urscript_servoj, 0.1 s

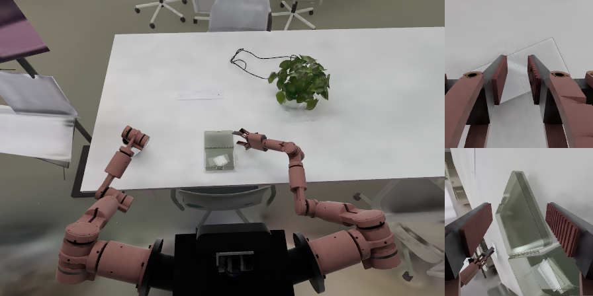R joints -63 102 116 -67 39 61 25, 615 -84 65, 53 64 -55, -43 -36 -83, 57. L joints -127 -85 105 -69 -4 85 -49, 617 441 22, 36 15 -92, 37 -93 -1, 22. Camera -112 32 1236, 49 -3 -87, -5 -100 1
servoj([-1.1035, 1.7847, 2.0269, -1.1780, 0.6874, 1.0619, 0.4437]) # right
rq_move(77) # right
servoj([-2.2109, -1.4866, 1.8324, -1.2067, -0.0658, 1.4769, -0.8487]) # left
rq_move(185) # left

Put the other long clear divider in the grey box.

rq_move(76) # right
servoj([-2.2079, -1.4419, 1.8237, -1.2408, -0.1535, 1.4772, -0.7094]) # left
rq_move(183) # left
